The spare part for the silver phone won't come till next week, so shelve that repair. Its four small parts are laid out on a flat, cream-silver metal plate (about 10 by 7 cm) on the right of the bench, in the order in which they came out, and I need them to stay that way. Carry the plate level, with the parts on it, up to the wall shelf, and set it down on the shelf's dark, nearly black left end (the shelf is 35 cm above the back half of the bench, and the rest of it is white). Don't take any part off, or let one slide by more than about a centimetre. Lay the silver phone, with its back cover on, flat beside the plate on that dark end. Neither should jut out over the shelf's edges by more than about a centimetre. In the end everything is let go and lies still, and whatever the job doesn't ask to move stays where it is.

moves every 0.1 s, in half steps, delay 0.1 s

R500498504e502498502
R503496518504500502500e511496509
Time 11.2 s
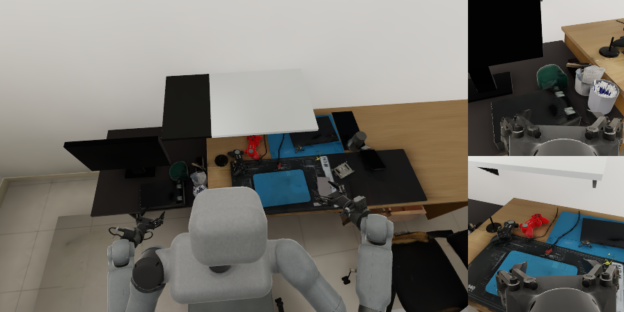C561 R594764358465558573589497545089e599730215 L401803342519558579597499476089e409758199

R508492538506502504500e521492519
R513492553508504506500e534486528
R514488571512506507500e542482540
R519490585513508511500e549478551
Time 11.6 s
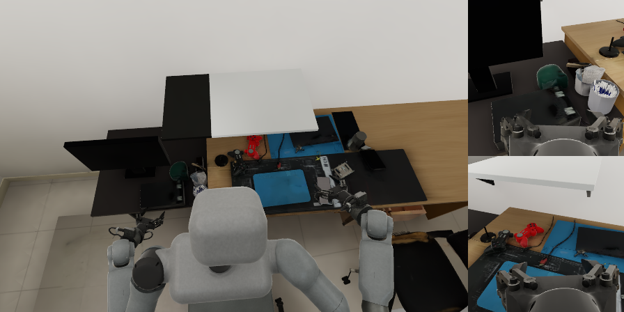C561 R597760369466551579591497542089e605728220 L401803342519558579597499476089e409758199

R524494599511510513500e556476563
R530500610511516515500e560474575
R537508618511520517500e559472585
R545524620507524518500e557470593
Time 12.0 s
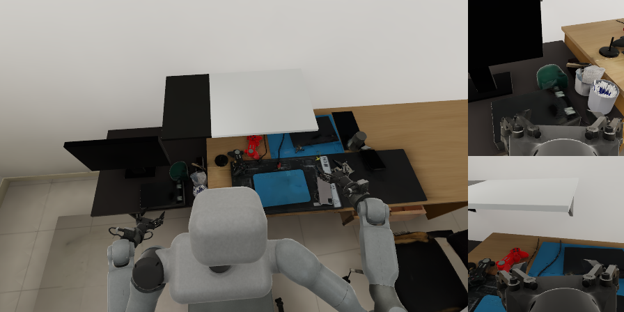C561 R604758390471539588595504530089e615723233 L401803342519558579597499476089e409758199

R557540621501530518500e554472603
R563558619497536518500e548474611
R570576610495540516500e541476618
R576596596489542515500e533478622
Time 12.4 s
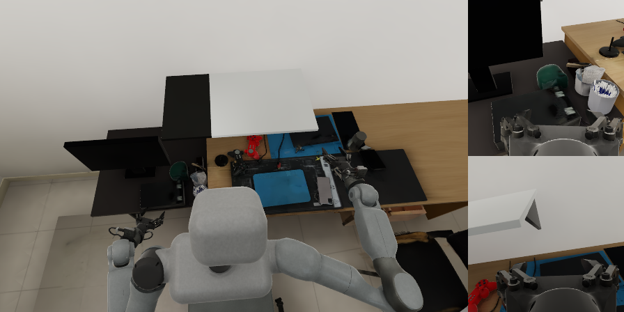C561 R620766414492534594598517503089e624719253 L401803342519558579597499476089e409758199

R581614578485546513500e525482627
R582624559482550509500e515486627
R576634538476550507500e507490628
R571632516474550503500e499494624
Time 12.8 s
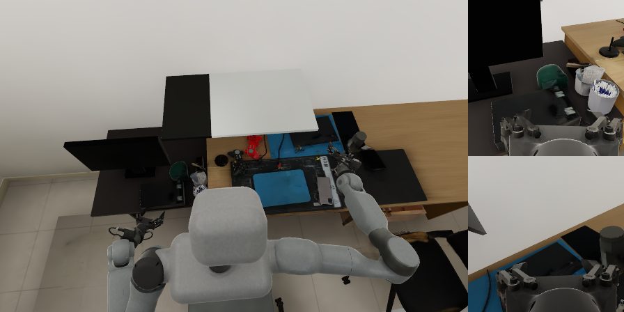C561 R640789426523546586590524464089e627716276 L401803342519558579597499476089e409758199

R566626496476548499500e491498617
R553622477476546499500e484504609
R546608463476544497500e480502601
R536578464478540495500e477504591
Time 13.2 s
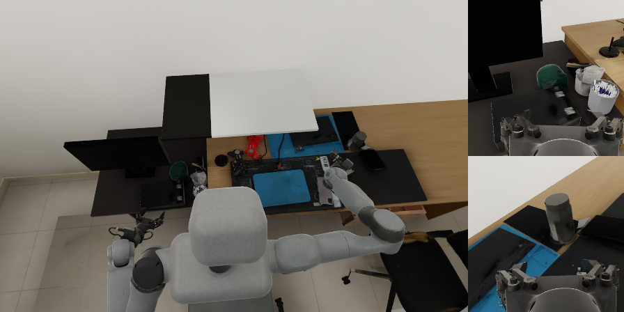C561 R654813420551558563570515430089e625716297 L401803342519558579597499476089e409758199

R526566460480536493500e477506579
R518556457484530495500e476506566
R510546461486522495500e479506551
R508528469490516495500e484504537
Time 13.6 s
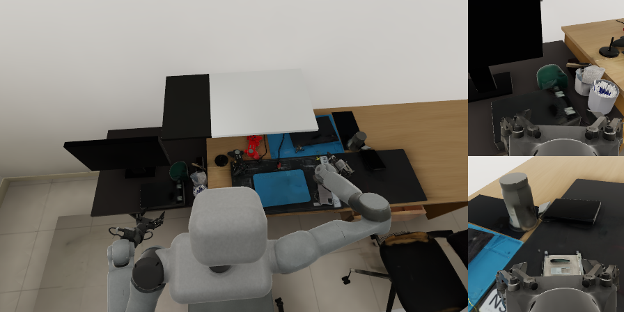C561 R660825411565563543552503415089e622716310 L401803342519558579597499476089e409758199

R501516486494510498500e489504523
R500508494e495502510
hold
hold
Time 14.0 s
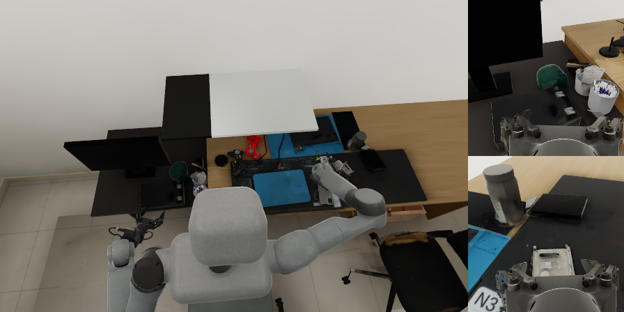C561 R660827409567563538549501413089e620717314 L401803342519558579597499476089e409758199

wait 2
R502502502
R506504504
R506506506
R506508504
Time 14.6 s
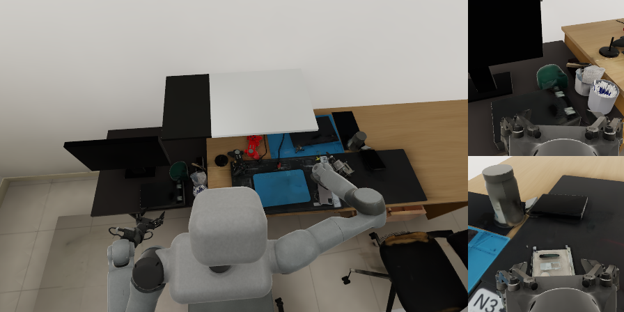C561 R661827410568563538548501412089e620717314 L401803342519558579597499476089e409758199

R504508504
R504506506
R504506506
R504506506
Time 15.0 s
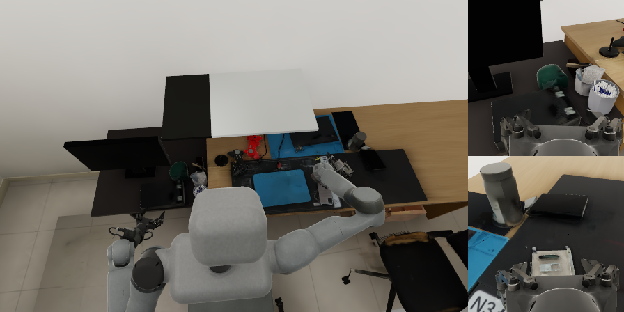C561 R662828411568563538548500413089e619718316 L401803342519558579597499476089e409758199

R504508506
R504508506
R504508506
R504508506
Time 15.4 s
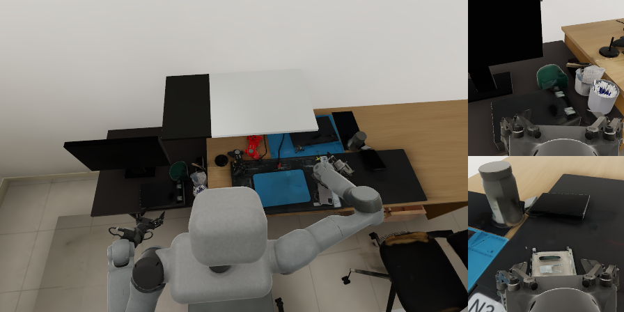C561 R663830411568563538548500413089e618718317 L401803342519558579597499476089e409758199

R502508506
R500510504
R500510504
R500510502
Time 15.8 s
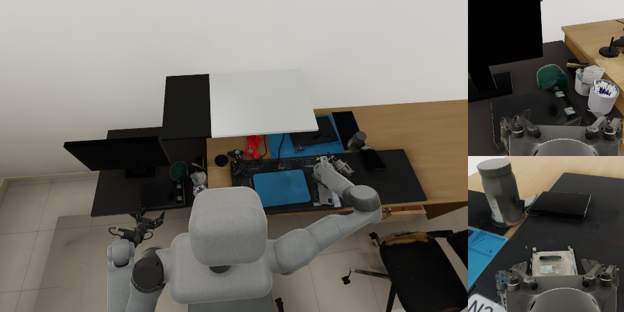C561 R664831412568563538549500413089e618719318 L401803342519558579597499476089e409758199

R500510502
R498510502
R498510502
R498510502
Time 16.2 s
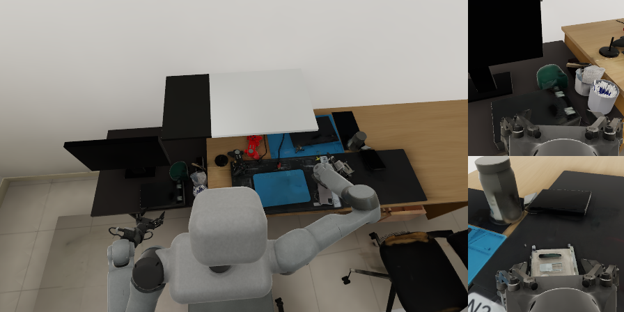C561 R664833412568563538549500413089e617720319 L401803342519558579597499476089e409758199

R500512500
R500512500
R498510502
R500500500
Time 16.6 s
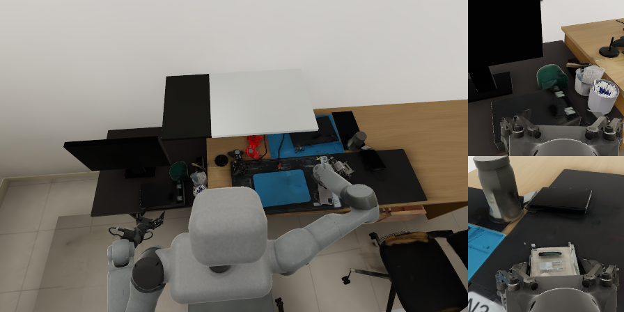C561 R665834412568563538548501412090e617721320 L401803342519558579597499476089e409758199

R500500500
hold
hold
hold
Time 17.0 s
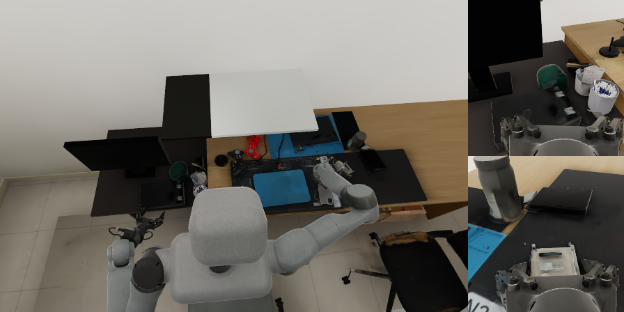C561 R665834412568563538549500413090e617721320 L401803342519558579597499476089e409758199

R498500502500500500493
R498498502500500500493
R498498502500500500471
R498500500500500500475
R498502500500500500483
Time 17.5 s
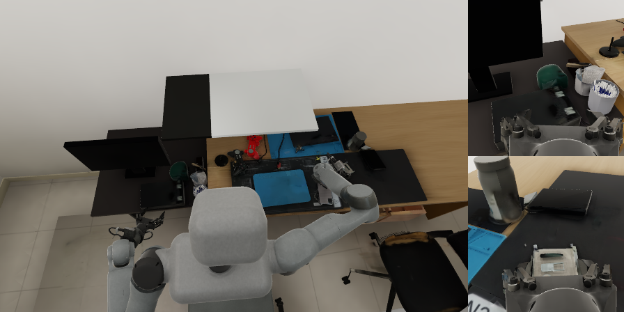C561 R665834413568563538548500412075e617721320 L401803342519558579597499476089e409758199

R498502500500500500486
R498502500500500500486
R498502500500500500486
R498490498
R498478498
R488450495
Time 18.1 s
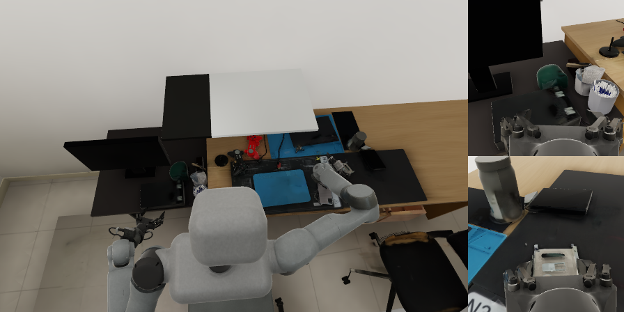C561 R664833412567563538549500413075e618719318 L401803342519558579597499476089e409758199

R477430489
R457424484
R447426479
R465454486
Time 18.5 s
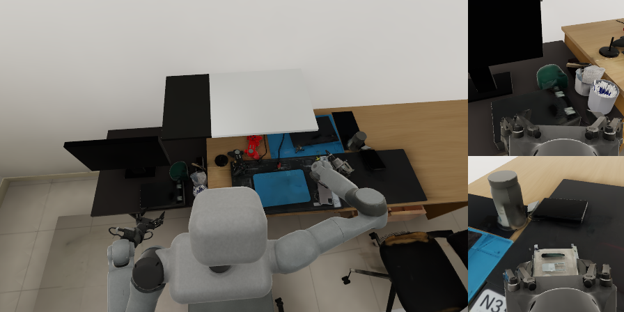C561 R656820409568563537549499413075e621715312 L401803342519558579597499476089e409758199

R490482497
R506494498
R504496500
R504496500
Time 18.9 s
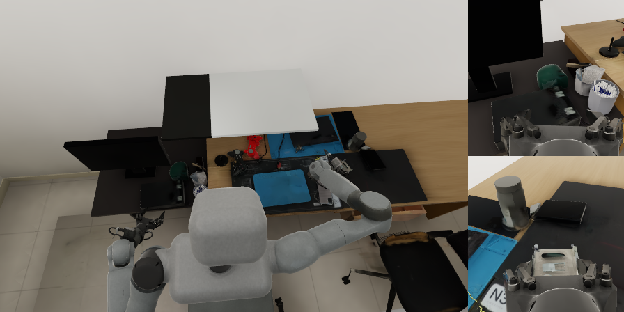C561 R655817408568563538549500413075e622714309 L401803342519558579597499476089e409758199

R504496500
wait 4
R488492499500496500490
R478484497500494500490
R455468493500488500490
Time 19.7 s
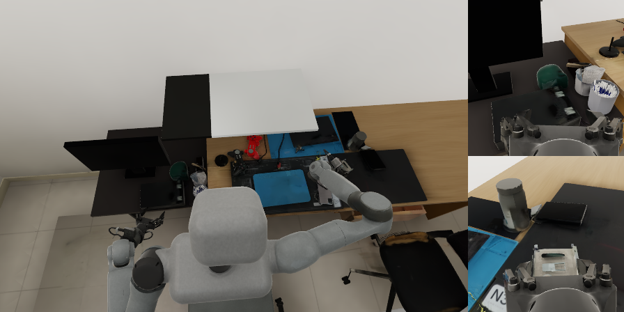C561 R653816408567563539550500414075e623714307 L401803342519558579597499476089e409758199

R439456491500482500490
R419442487500478502490
R409432483502474502490
R401426486502472504490
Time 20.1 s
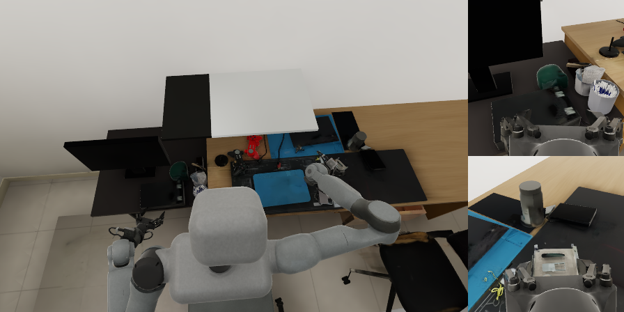C561 R638805406561563549564499423075e626714297 L401803342519558579597499476089e409758199

R403426484502474504490
R403422486504474502490
R401424486502472502490
R401424486502472502490
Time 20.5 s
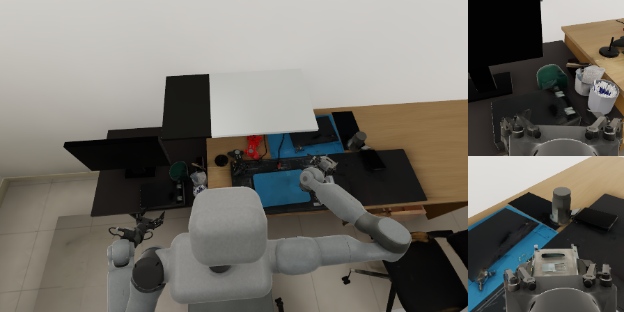C561 R618791402549563560578499437075e628716285 L401803342519558579597499476089e409758199

R405420485502472502490
R403420486502472502490
R403420486504472502490
R401420486504472502490
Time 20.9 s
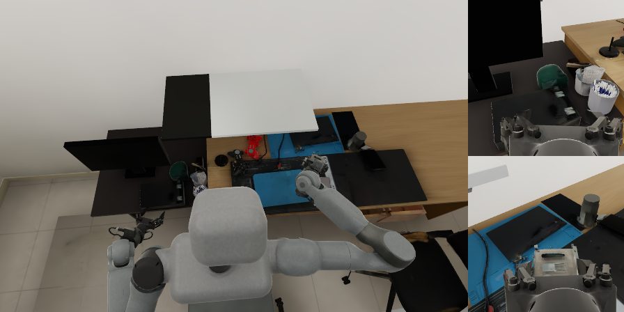C561 R598776399536564568589500454075e628718278 L401803342519558579597499476089e409758199

R403420486502472502490
R401418488502472500490
R403418490504472500490
R399418490504470500490
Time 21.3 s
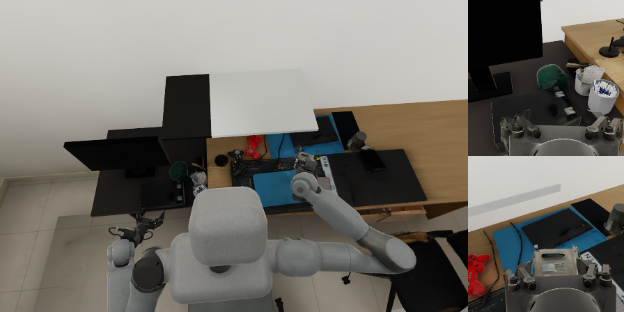C561 R579762395521564574596500472075e628719277 L401803342519558579597499476089e409758199

R401416488504470500490
R399414490504470500490
R399416490504470500490
R395420494504470500490
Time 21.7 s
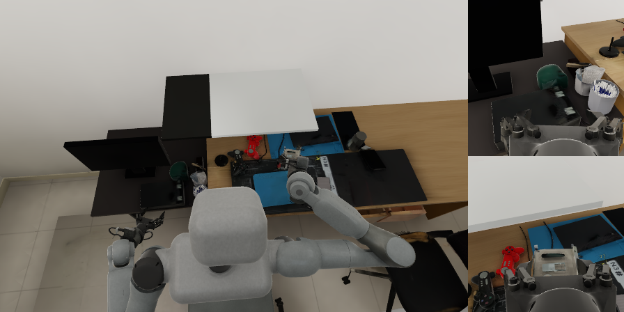C561 R559748391505564576600501492075e627717284 L401803342519558579597499476089e409758199

R394424498504472498490
R424446504504480498490
R454468509504488498490
R468486506500492500490
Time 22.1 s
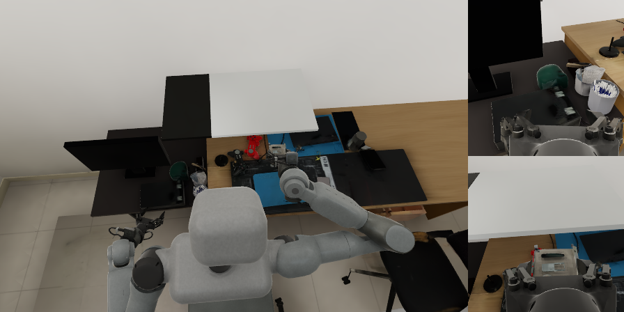C561 R544738391495563577600500506075e626710294 L401803342519558579597499476089e409758199

R468486504500494500490
R470486506502494500490
R468486506502492500490
R468486506500492500490
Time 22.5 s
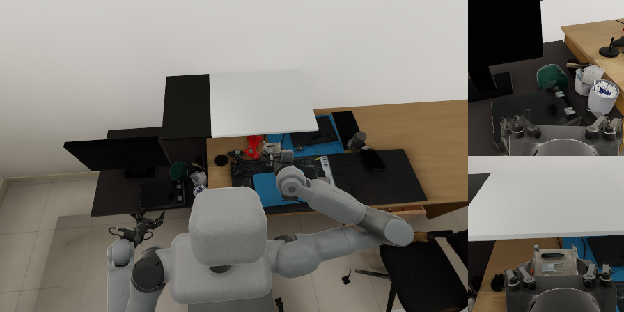C561 R538736391492563577599500511075e625707298 L401803342519558579597499476089e409758199

R470486506500494500490
R478490505
R478492505500496500490
R474494507500494500490
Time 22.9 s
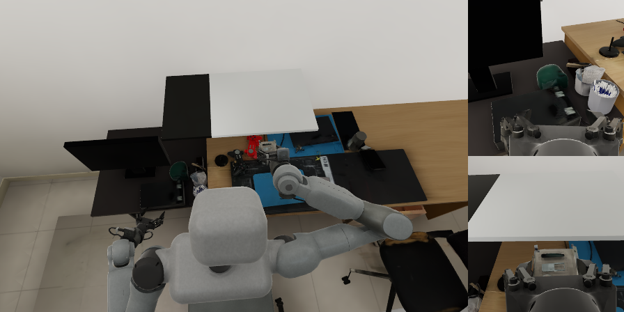C561 R533735392489563577599500514075e624704302 L401803342519558579597499476089e409758199

R469492510500494502490
R469494510500494500490e489468519
R469496510e489464519
R471492510502496500490
